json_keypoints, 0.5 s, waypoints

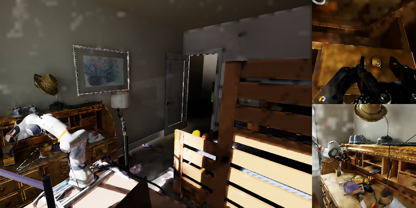R 904 131 199, 70 -3 -71, 4 100 0, 47. Camera -1104 565 919, 52 -83 -23, -85 -53 0
{"arm": {"points": [820.1, 134.0, 284.5, 903.1, 97.3, 199.1, 905.7, 164.5, 199.2]}}

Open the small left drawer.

{"arm": {"points": [817.8, 133.5, 284.1, 901.6, 120.3, 198.7, 902.4, 140.3, 198.7]}}
